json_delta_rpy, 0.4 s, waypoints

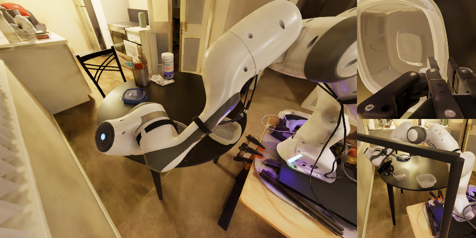R 518 377 54, 9 -58 -81, -12 80 -59, 15. Camera 252 612 555, 44 -58 -69, -79 -62 2

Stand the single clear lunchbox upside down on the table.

{"arm": {"position": {"x": 17.5, "y": -22.6, "z": 58.4}, "rotation": {"roll": 11.7, "pitch": 19.8, "yaw": -0.4}, "grip": 0.00}}
